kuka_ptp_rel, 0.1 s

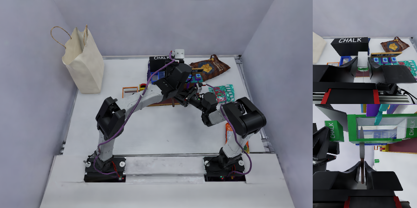R joints 20 101 27 74 -30 90, 332 -56 173, 64 77 -1, -1 0 -100, 12. L joints -53 112 98 -8 -52 -18, 425 -43 270, 97 3 -24, 3 -100 -1, 32. Camera -171 40 954, 49 0 -87, -1 -100 0

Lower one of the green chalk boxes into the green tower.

R: GRIP(0.0)
L: PTP_REL {A1 0.09, A2 0.06, A3 -0.53, A4 0.09, A5 0.32, A6 -0.08}
L: GRIP(18.3)
